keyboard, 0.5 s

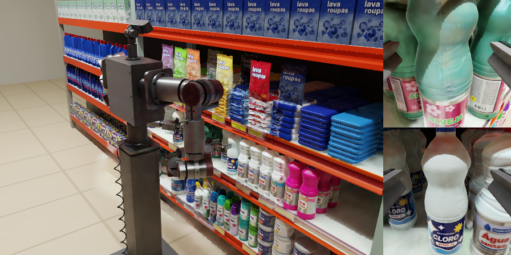R 177 690 1649, 78 9 63, 63 1 -78, 78. L 19 722 1962, 98 8 -16, -16 0 -99, 81. Camera 892, 0 34 94, 100 0 0

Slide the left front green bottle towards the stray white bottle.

L> d13 s2 z2
